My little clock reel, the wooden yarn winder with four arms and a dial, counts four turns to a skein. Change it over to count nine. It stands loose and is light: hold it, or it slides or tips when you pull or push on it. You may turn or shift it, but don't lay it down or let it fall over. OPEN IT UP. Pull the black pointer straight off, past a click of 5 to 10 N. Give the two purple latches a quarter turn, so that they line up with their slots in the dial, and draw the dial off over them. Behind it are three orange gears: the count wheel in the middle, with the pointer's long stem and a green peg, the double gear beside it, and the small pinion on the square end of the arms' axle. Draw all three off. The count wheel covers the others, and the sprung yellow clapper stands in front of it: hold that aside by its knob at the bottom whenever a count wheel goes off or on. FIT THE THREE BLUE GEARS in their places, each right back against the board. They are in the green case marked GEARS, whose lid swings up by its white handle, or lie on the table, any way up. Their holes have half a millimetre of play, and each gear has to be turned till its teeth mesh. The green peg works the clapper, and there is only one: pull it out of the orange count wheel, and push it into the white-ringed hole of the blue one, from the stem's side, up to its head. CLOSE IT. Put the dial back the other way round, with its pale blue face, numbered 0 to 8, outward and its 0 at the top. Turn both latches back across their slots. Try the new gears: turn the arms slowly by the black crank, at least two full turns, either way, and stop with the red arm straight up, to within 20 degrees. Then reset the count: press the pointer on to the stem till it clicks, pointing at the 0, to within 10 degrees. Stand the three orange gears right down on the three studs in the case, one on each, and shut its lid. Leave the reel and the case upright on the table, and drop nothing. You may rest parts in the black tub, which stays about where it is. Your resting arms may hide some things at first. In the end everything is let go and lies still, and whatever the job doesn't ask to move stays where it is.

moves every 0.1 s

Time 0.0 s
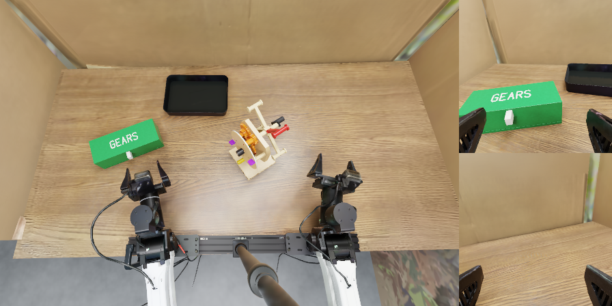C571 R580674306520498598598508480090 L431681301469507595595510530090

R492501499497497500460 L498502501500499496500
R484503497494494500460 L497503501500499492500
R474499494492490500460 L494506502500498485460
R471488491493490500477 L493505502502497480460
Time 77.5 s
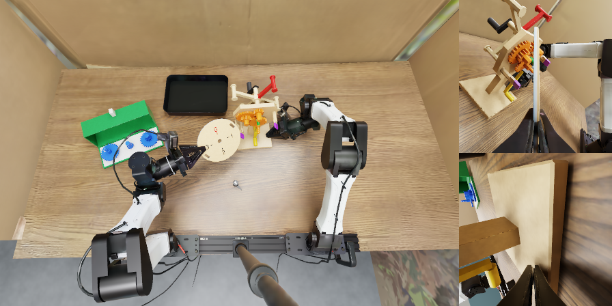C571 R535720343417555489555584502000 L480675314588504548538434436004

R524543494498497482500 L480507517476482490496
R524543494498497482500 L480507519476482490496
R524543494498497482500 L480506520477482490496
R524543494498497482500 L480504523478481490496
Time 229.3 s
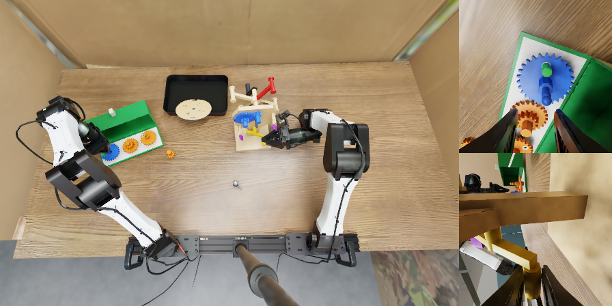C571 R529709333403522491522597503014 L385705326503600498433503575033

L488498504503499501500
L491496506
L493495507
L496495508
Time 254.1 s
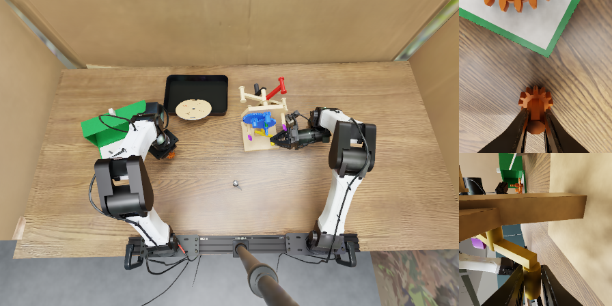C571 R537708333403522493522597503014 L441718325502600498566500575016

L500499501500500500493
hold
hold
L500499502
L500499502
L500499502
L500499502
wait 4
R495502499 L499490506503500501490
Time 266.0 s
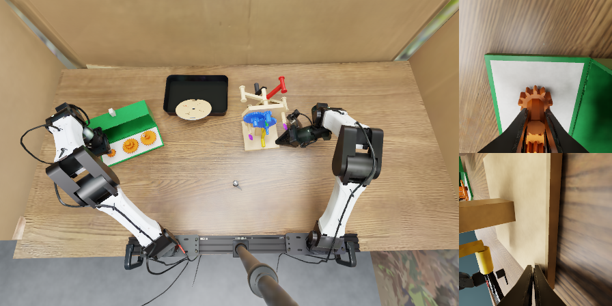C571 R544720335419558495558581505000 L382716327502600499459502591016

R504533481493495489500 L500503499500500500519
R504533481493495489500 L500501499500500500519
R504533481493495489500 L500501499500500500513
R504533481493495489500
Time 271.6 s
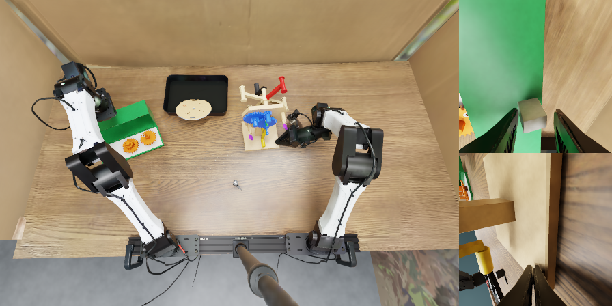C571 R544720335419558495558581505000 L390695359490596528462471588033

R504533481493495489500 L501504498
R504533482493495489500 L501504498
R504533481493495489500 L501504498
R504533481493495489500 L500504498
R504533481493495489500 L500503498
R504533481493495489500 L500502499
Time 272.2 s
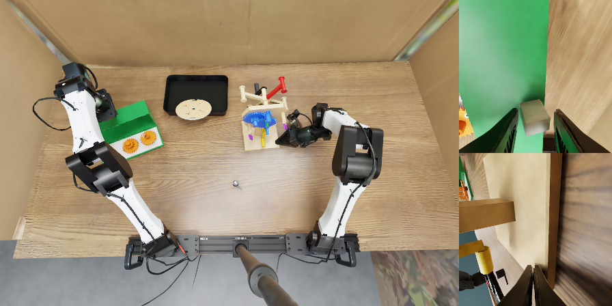C571 R544720335419558495558581505000 L391696358491596527462472588033

R504533482493495489500
R504533482493495489500
R504533481493495489500
R504533481493495489500
R504533481493495489500
R504533481493495489500
R504533481493495489500
R504533482493495489500
R504533481493495489500
R504533481493495489500
R504533482493495489500
R504533481493495489500 L501496496
R504533482493495489500 L503494492
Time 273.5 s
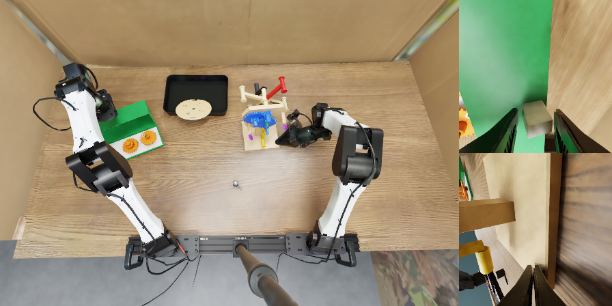C571 R544720335419558495558581505000 L391696358491596526462472588033

R504533481493495489500 L506491484502500501500
R504533482493495489500 L509488476504500502500
R504533481493495489500 L512487468508500504500
R504533481493495489500 L514486463512500505500
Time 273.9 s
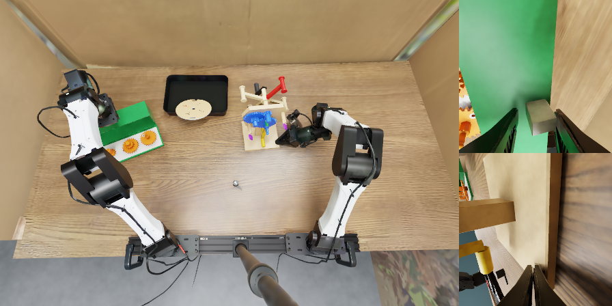C571 R544720335419558495558581505000 L393694354486593535464462585033

R504533481493495489500 L516490458513500505500
R503533481493495489500 L518495456514501504500
R504533481493495489500 L517501458514501504500
R504533481493495489500 L517505457514501504500
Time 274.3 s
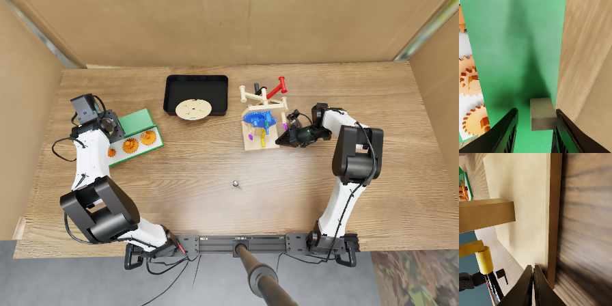C571 R544720335419558495558581505000 L398693342478583551467444576033

R504533481493495489500 L515510459515501504500
R504533481493495489500 L515513459515502505500
R504533481493495489500 L514516462514502505500
R504533481493495489500 L514518464513502505500
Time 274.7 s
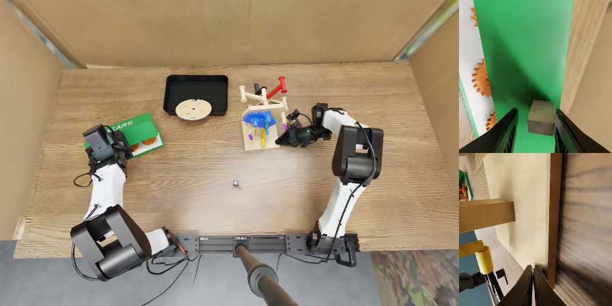C571 R544720335419558495558581505000 L402697331472570566472429564033

R504533481493495489500 L512519469513502504500
R504533481493495489500 L510518474512502504500
R504533481493495489500 L507511482508502503500
R504533481493495489500 L506508486507502502500
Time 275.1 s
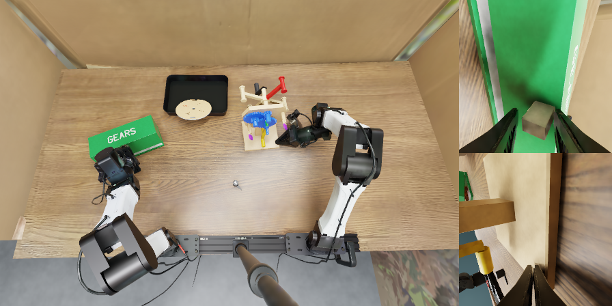C571 R544720335419558495558581505000 L405704324469561573474421556033

R504533482493495489500 L504505490507503503500
R504533481493495489500 L504506490507503503500
R504533482493495489500 L503503492505502502500
R504533481493495489500 L503504493504502502500
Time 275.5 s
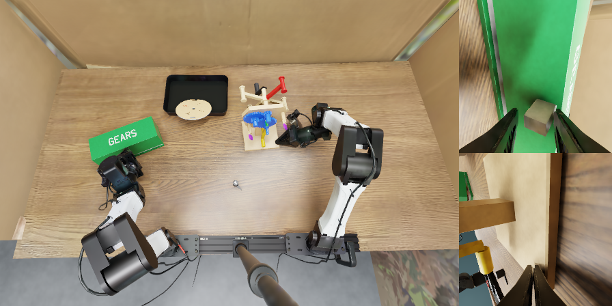C571 R544720335419558495558581505000 L406706321468555577477416550033

R504533481493495489500 L503505494504502502500
R504533481493495489500 L503506494504502502500
R503533481493495489500 L503507494503502501500
R504533481493495489500 L502506494503502501500
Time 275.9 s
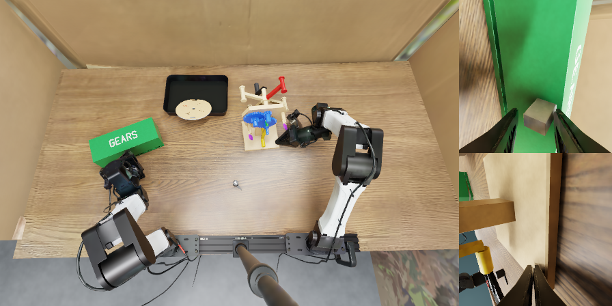C571 R544720335419558495558581505000 L406708321467552579479414547033

R504533481493495489500 L502505494504502501500
R504533481493495489500 L501503495503502501500
R504533481493495489500 L502502496
R504533481493495489500 L501499497
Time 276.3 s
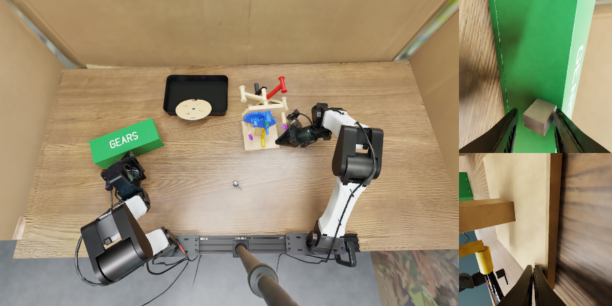C571 R544720335419558495558581505000 L407709320466549580479413545033

R504533481493495489500 L501499497
R504533481493495489500 L501499497
R504533482493495489500 L501499497
R504533481493495489500 L501499498
R504533481493495489500 L501499498
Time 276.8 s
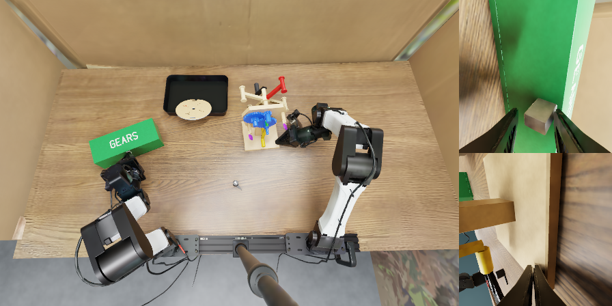C571 R544720335419558495558581505000 L407709319467549581480413545033

R504533481493495489500
R504533481493495489500
R504533481493495489500
R504533481493495489500
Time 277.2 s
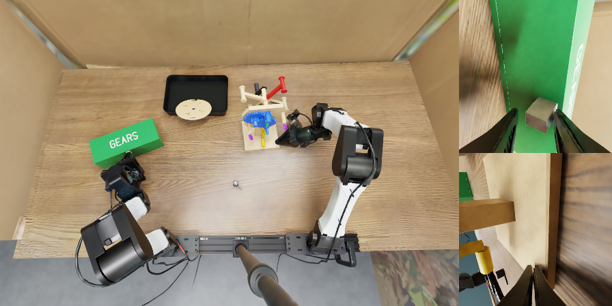C571 R544720335419558495558581505000 L407710319467549581480413545033

R504533481493495489500
R504533481493495489500
R504533482493495489500
R504533481493495489500 L500489500
R504533482493495489500 L500478499502500501500
R504533481493495489500 L501472492503500502500
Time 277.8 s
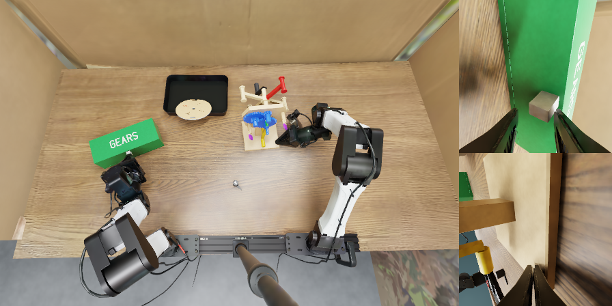C571 R544720335419558495558581505000 L408709317468551580479414547033

R504533481493495489500 L502469488504500503500
R504533482493495489500 L506475491501503508500
R504533481493495489500 L509484495496506511500
R504533481493495489500 L511494499491509515500
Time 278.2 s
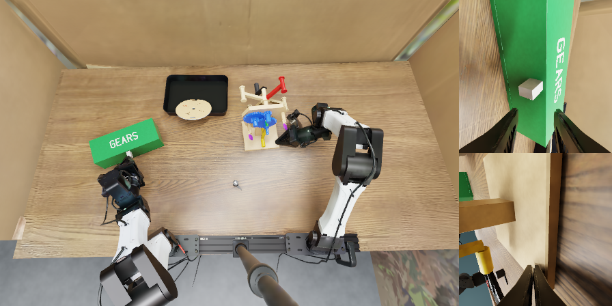C571 R544720335419558495558581505000 L411702312469551580485414549033

R504533481493495489500 L513496503488511518500
R504533481493495489500 L511495506487511520500
R504533481493495489500 L509493508487511522500
R504533482493495489500 L504485513490511524500
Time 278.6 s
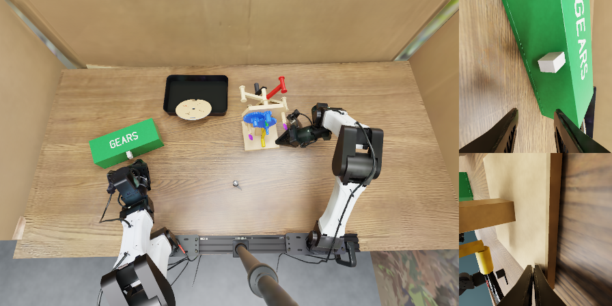C571 R544720335419558495558581505000 L418707311473561575505424564033

R504533481493495489500 L502479516493511526500
R504533481493495489500 L502478518493511526500
R504533481493495489500 L503480517492511526500
R504533481493495489500 L503481518492511525500
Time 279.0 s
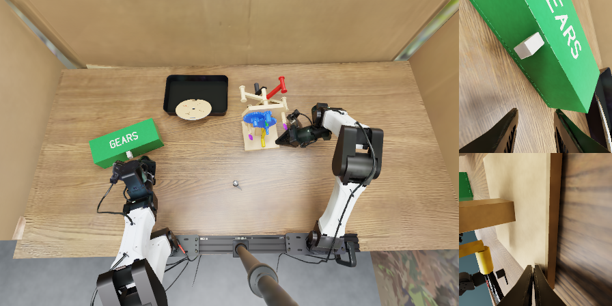C571 R544720335419558495558581505000 L423706314471562573531434569033

R504533481493495489500 L503483518492511525500
R504533481493495489500 L503485518491511525500
R504533481493495489500 L504485518491511525500
R504533481493495489500 L505485518492511525500
